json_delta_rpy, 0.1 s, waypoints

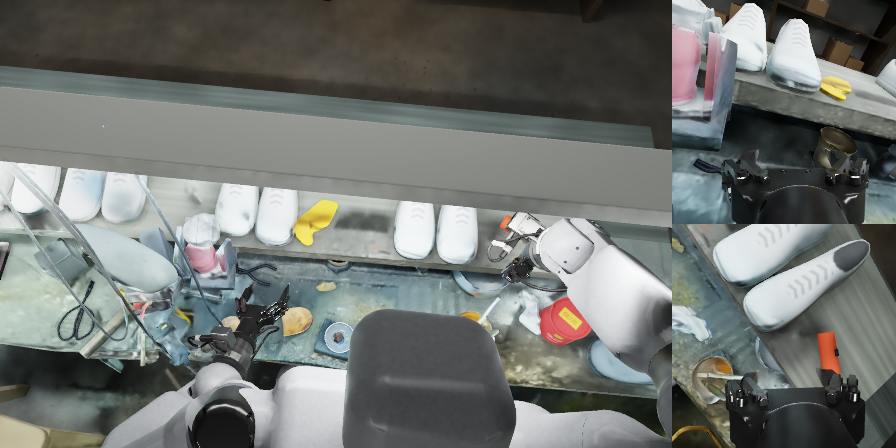R 386 -304 333, 28 -2 -96, 82 -51 25, 76. L 325 228 149, 89 -20 -41, -6 -95 32, 88. Camera -17 56 1360, 39 2 -92, 10 -99 2

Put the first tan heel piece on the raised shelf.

{"right": {"position": {"x": 0.1, "y": 0.0, "z": 0.1}, "rotation": {"roll": 0.3, "pitch": 0.0, "yaw": 0.3}, "grip": 0.86}, "left": {"position": {"x": -5.0, "y": 8.3, "z": -38.7}, "rotation": {"roll": -1.7, "pitch": 14.4, "yaw": 1.4}}}
